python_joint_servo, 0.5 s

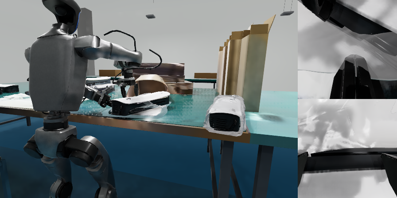R joints -70 -58 63 -17 4 83 68, 261 -191 73, 2 -11 -99, 92 -38 6, 82. L joints -28 9 -60 -11 -18 40 6, 184 -159 27, 33 -82 -46, -93 -38 1, 0. Camera -564 -562 222, 94 30 -18, 31 -95 1
right.servo_j([-1.217, -1.019, 1.099, -0.295, 0.062, 1.445, 1.195])
right.gripper.move(0.082)
left.servo_j([-0.495, 0.161, -1.040, -0.188, -0.316, 0.700, 0.103])
left.gripper.move(0.000)

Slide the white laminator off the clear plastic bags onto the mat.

right.servo_j([-1.119, -1.013, 1.071, -0.271, 0.060, 1.367, 1.112])
left.servo_j([-0.469, 0.198, -1.059, -0.149, -0.298, 0.621, 0.089])
